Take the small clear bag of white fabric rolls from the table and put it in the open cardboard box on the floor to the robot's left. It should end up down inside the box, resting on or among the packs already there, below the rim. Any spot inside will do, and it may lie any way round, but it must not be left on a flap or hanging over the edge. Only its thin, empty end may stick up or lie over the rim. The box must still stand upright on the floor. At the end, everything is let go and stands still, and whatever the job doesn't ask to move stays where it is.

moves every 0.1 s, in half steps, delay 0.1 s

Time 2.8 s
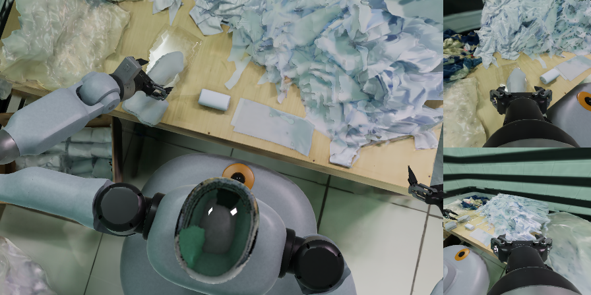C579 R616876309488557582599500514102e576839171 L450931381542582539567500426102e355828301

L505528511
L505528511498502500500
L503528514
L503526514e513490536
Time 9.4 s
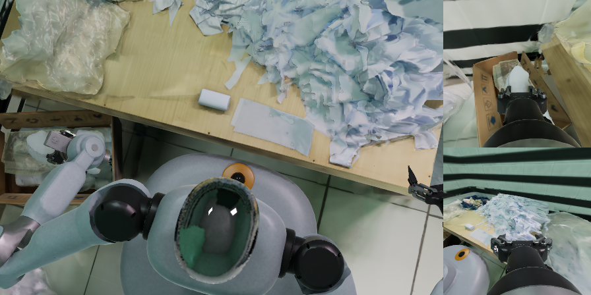C579 R616876309488557582599500514102e576839171 L361969338447582522538500593055e365867251

L496500499
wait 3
L498518500e503508503
L496564501500498498490e510528516
L498614500499496496490e519552530
L500636498e526564541
L500624500499500502490e525558544
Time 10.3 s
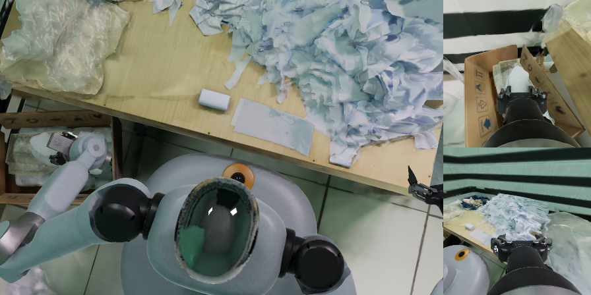C579 R616876309488557582599500514102e576839171 L361987339447582521537499593055e367873255

L500582502e518540533
L500536498e509518514
L500508502
L502502501
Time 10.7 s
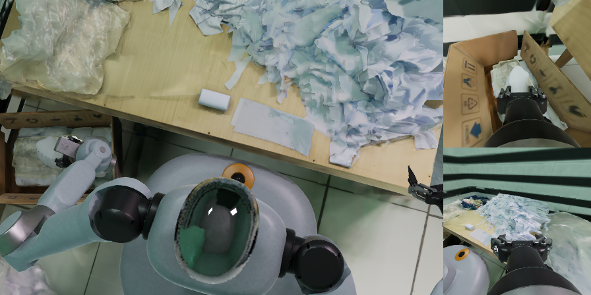C579 R616876309488557582599500514102e576839171 L360997339446582521537501593055e370879260

L504502501
L504502499
L504502499
L504502499
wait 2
L500504500
L500508500
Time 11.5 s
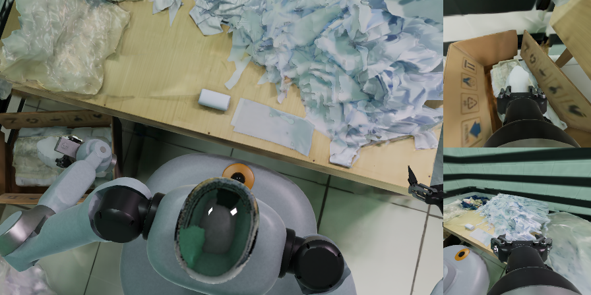C579 R616876309488557582599500514102e576839171 L361998339446582521537500593055e370879260

L500510498
L500510500
L500510500
L500510500
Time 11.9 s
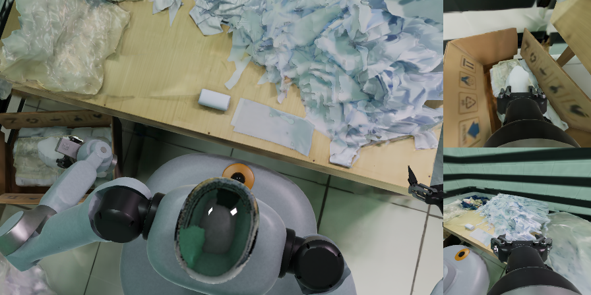C579 R616876309488557582599500514102e576839171 L361999339446582521537500593055e371880260

L500508498
L500504498500500500535
L500502498500500500535
L500502498500500500530
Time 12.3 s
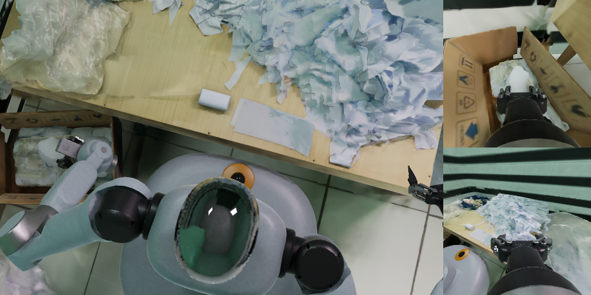C579 R616876309488557582599500514102e576839171 L361999339447582522537500593077e372881260

L500502498500500500512
hold
hold
hold
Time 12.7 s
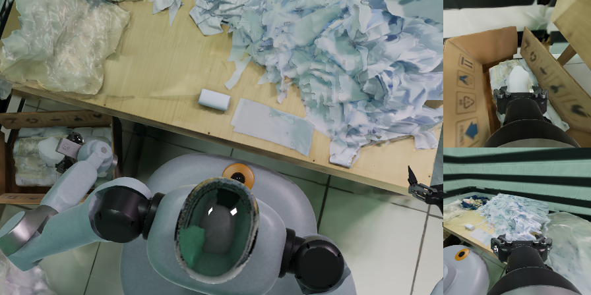C579 R616876309488557582599500514102e576839171 L361999339447582522537500593089e371880259

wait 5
L501486498e495492495
L507452496500498498500e488478482
L518408496e479462470
L525374502e475448465
L531366501e476444467
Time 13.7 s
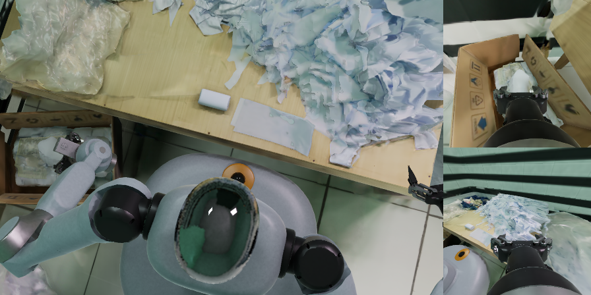C579 R616876309488557582599500514102e576839171 L363986336446582519535501594089e369875255

L530376503502504501500e480450474
L522414505e486466485
L514462505e492484494
L505490503
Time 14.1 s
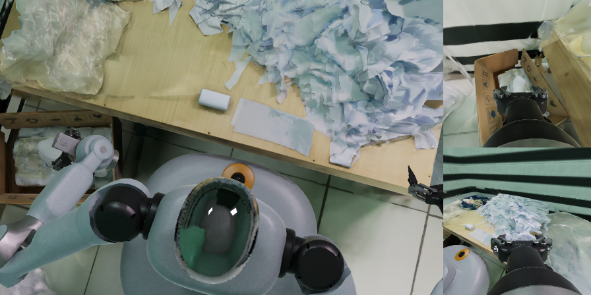C579 R616876309488557582599500514102e576839171 L367969336446582521536500593089e366868251

L502498501
L503498503
L503496503
L501496504
L501498504
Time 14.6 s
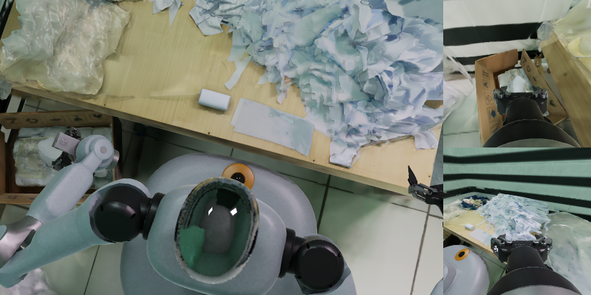C579 R616876309488557582599500514102e576839171 L367968336446582521537500593089e366868251

hold
hold
hold
hold
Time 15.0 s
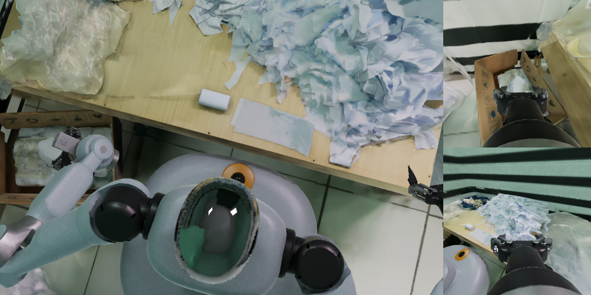C579 R616876309488557582599500514102e576839171 L367968337446582521537500593089e365868251

hold
hold
hold
hold
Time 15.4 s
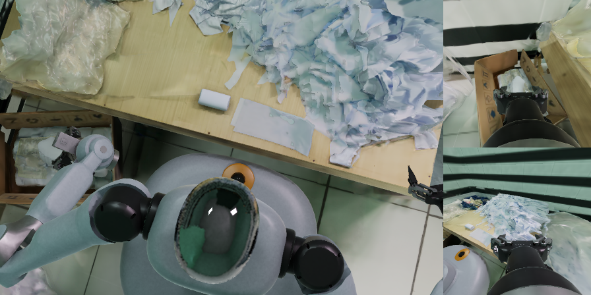C579 R616876309488557582599500514102e576839171 L367968337446582521537500593089e365868251

hold
hold
hold
hold
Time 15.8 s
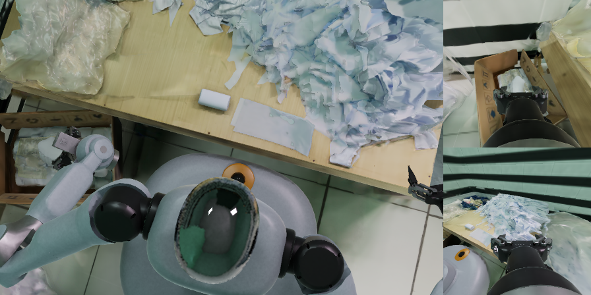C579 R616876309488557582599500514102e576839171 L367968337446582521537500593089e365868251

done
